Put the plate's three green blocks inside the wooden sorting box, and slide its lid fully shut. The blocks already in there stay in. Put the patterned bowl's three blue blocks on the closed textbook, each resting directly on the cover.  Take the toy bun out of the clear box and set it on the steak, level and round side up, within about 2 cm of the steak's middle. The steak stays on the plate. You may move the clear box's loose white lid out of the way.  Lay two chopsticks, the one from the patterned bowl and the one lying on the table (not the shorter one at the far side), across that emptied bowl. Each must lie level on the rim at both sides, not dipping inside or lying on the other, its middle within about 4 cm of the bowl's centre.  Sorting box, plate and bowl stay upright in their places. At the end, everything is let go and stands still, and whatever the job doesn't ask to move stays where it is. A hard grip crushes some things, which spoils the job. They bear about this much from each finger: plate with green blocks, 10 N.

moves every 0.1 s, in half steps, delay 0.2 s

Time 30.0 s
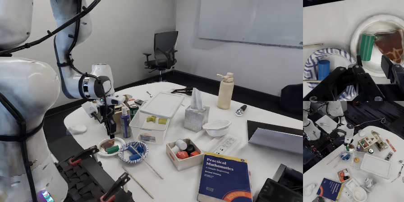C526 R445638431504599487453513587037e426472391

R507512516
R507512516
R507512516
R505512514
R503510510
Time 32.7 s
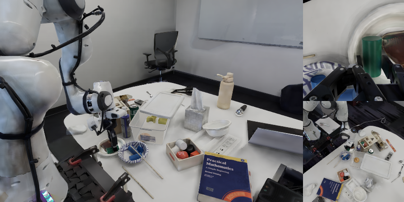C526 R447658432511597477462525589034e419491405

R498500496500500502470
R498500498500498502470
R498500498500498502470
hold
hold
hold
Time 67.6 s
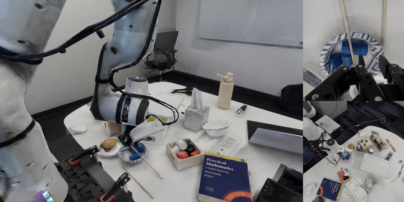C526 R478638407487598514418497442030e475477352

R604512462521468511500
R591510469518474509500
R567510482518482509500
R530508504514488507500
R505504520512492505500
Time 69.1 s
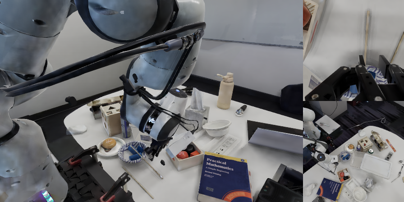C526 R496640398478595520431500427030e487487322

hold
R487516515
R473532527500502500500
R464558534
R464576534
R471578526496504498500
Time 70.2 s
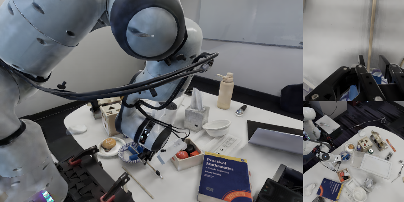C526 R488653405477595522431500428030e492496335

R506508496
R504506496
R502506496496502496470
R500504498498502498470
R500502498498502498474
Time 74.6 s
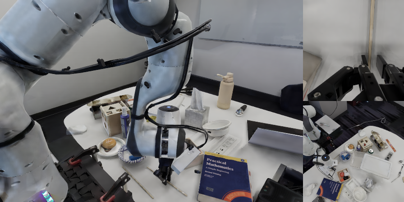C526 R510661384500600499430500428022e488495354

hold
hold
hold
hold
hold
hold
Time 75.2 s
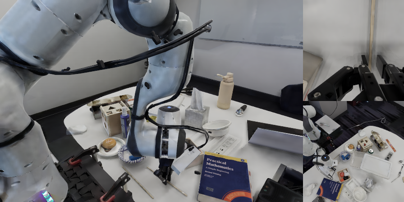C526 R510661384500600500430500429022e489495354

hold
R496478498
R494456498
R473428515498506500540
R451404527496514500540
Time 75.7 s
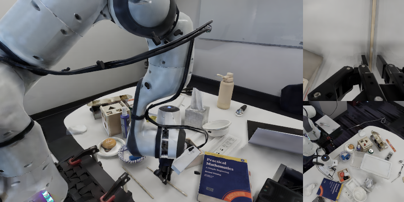C526 R510660386500600501431501428022e488493354

R419406556494524498540
R392416580492532498535
R373430595490538499526
R365438603492542498517
R373444597492542498507
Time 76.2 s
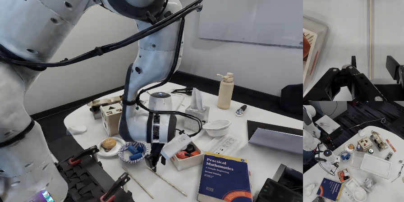C526 R497649399499600503423501436062e481485358

R382448588492540496500
R415456561494534496500
R442462537494528496500
R472472509494520496500
R492478492494516496500
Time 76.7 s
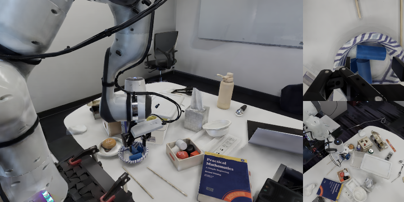C526 R476643419498600503413500451069e469479372

R499482484494512496500
R501484484494510496500
R499484484494510496500
R499482484494510496500
R499484488496506496500
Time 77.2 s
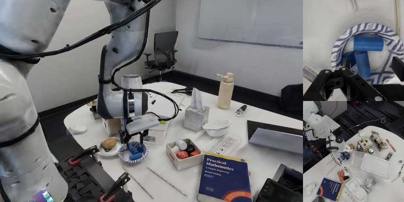C526 R475642419498600502411499454069e466478373

R500486492
R500492496
hold
hold
R502504500
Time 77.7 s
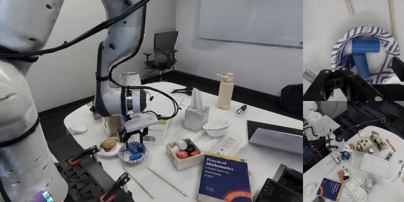C526 R475640418500600500410500457069e465476373

R502504500
R500504502
R500504502
R500504502
R500504502
R500504502
R500504502
R500504502
R500504502
R500504502
R500504502
R500504504
R500502504
R502502504
R502502504
hold
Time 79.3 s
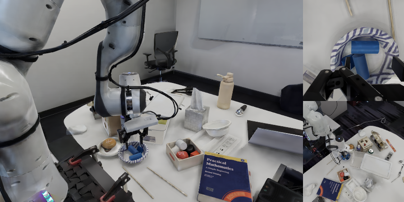C526 R475640417500600500410500457069e464476373

hold
hold
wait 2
R502524500
R504548500
R506574498
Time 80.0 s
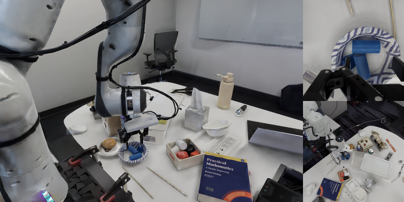C526 R475641418500600500410500457069e465478375

R504590500
R500590500
R496586500
R496558502
R498534504
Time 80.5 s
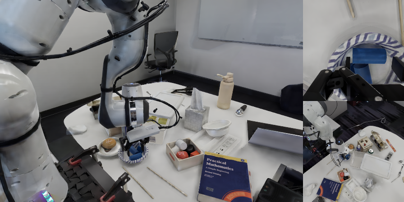C526 R475654416499600500411499455069e466486382

R502512506500506498500
R504500506500506498500
R504496504500506498500
R502496500
R502498498498504498460
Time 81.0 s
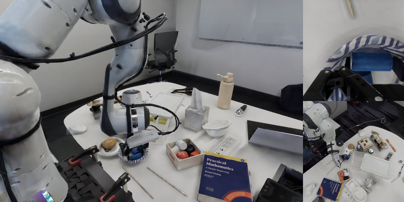C526 R475658417499600500410500456069e466492387

R500498498498502498460
R500498500498502498460
R500498500498500498460
R500498500500500500460
R500498500500500500460
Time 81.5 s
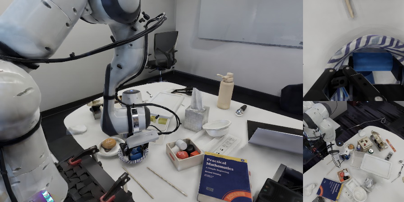C526 R475658417500600500410500457060e466491387

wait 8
R498480498
R498462496
R496440494
R495424490
R503414486
R511412479
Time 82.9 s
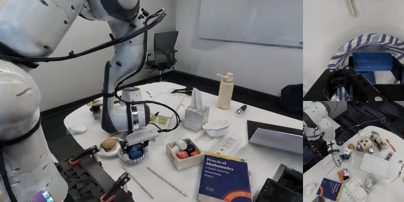C526 R475654418500600501409501458060e466487383

R542416462
R571424448
R609434436
R633442431
R647454434
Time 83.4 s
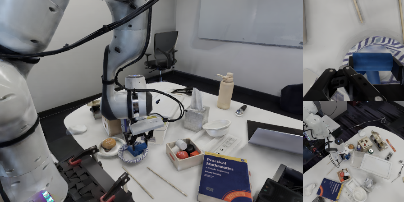C526 R486640414502600500409502459060e469477368

R655464444
R660474460500496504490
R663484473500496504490
R666496487502494506490
R668510497504494508490
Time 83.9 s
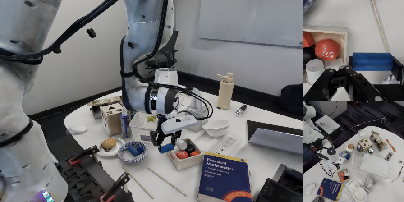C526 R518631401503600498409502459060e476475350

R671524507507496510490
R675536511507496510490
R675546517507496510490
R675554521509498510490
R642580527509498510490
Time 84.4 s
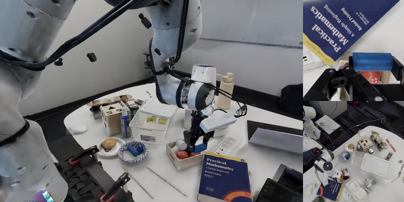C526 R551629396504600496409502458060e484484344

R612604530508498508490
R555608527508496508490
R513600521508496508490
R497574514506496506490
R499548512504496504490
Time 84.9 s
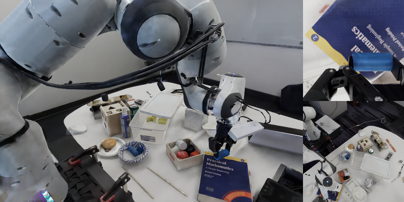C526 R569641397501600498409501459060e493501344

R505528510504496502490
R507520510504496500490
R505520510504494500514
R502520508504494502509
R502520508504496502509
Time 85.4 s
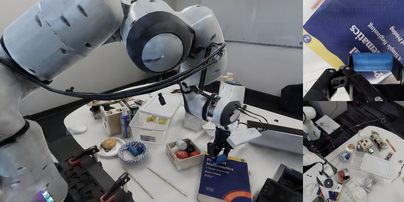C526 R568645398500600498409500459060e495506345

R502520508504496502500
R500520508
R500516508
R500508506
hold
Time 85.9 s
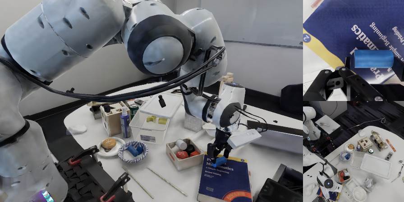C526 R568647398500600499410499457069e495507345

hold
R500496500
hold
hold
hold
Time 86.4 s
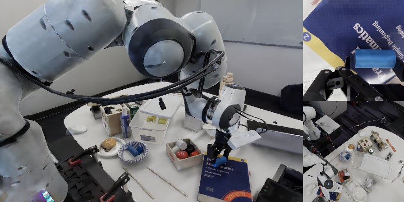C526 R569648399500600500410500457069e495508346

hold
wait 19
R494480496
R488460493
R478426493
R468400494
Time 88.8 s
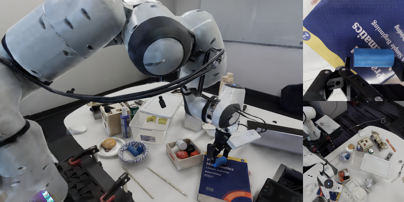C526 R568646399500600500410500457069e494505345

R434396507500528500500
R401402521500554502500
R368430535500568502500
R350452544500570500500
R340478544498566500500
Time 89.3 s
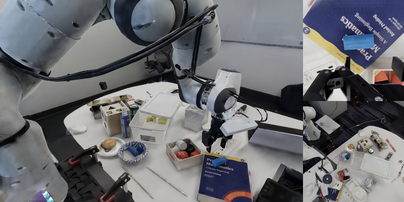C526 R558630402500600501403500475069e488491346

R338492541498562500500
R340502538498556498500
R344508538498552498500
R344514538498552498500
R346516540498554498500
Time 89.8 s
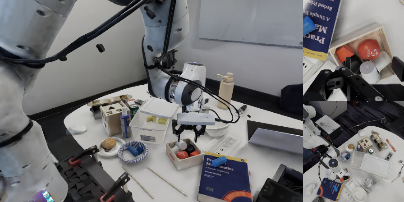C526 R528630411499600500401499514069e477479355

R346520542498558498500
R346520544498558498500
R346522544500558498500
R346522546500560498500
R356522544500556498500
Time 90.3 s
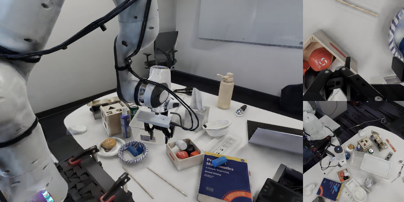C526 R497635419499600500412499548069e466475369

R364522541498554498500
R398516531498540498500
R427512524498530498500
R465508514500516498500
R488506509500508500500
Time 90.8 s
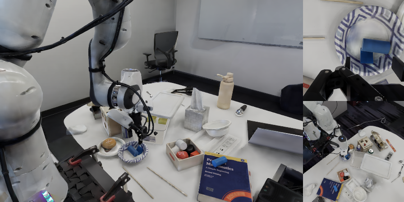C526 R472639426500600500432500573069e454474381

R500504506
R502504508
R498504508
R497504510
R497504510
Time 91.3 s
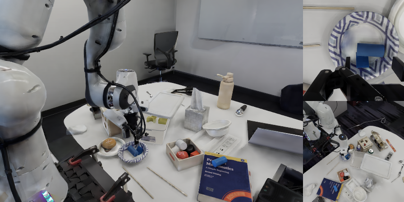C526 R471639425500600500434500575069e451474383

R497504510
R497504510
R498504508
R500506504
R500506500
R500508498
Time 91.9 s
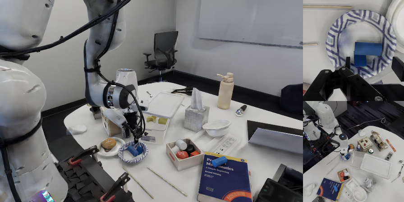C526 R471639427500600501434500575069e451475383

R500506496
R500504498
hold
hold
hold
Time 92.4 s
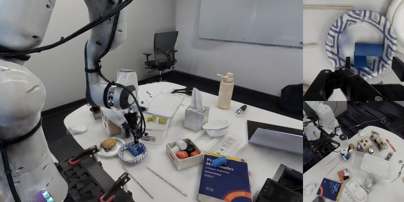C526 R471640427500600500434500576069e452475384

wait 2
R498522506500504498500
R497546512500510498500
R495570514500510498500
R497588514502508498500
R501590510502506498500
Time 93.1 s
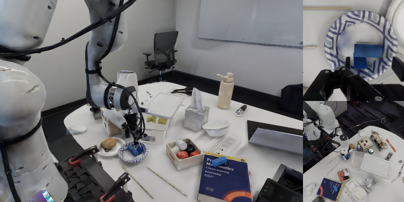C526 R470643427499600499436500577069e453478386

R504586504
R508560504504502496500
R510534505504502494500
R510514505504502494500
R510502507504502494500
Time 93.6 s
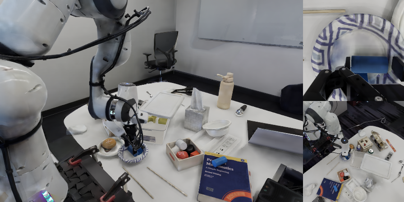C526 R469657427497600498438500578069e455488393

R508498508504502494500
R508498506504502494500
R506498502502502496460
R502500500500502498460
R500500496500502500460
